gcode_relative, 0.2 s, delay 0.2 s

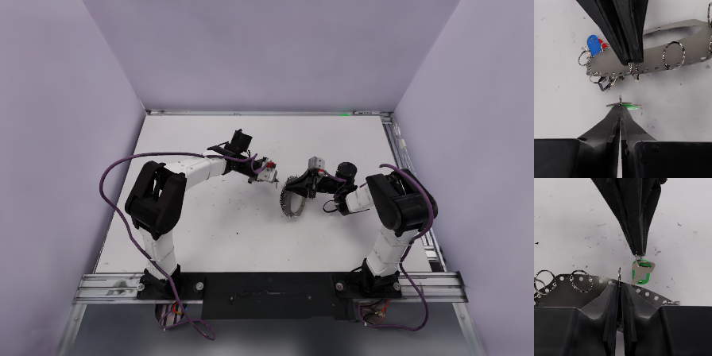R 311 -73 99, 16 99 -5, 99 -16 -1, 2. L 337 -18 102, -12 -87 -48, -88 32 -34, 3. Camera -110 11 854, 52 -1 -86, -1 -100 0

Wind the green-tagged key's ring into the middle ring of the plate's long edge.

T1 G91 G1 X0.0 Y0.0 Z0.0 A0.0 B0.0 C0.0 S0.0
T2 G91 G1 X-4.5 Y-5.9 Z-0.7 A0.0 B0.0 C0.0 S0.0
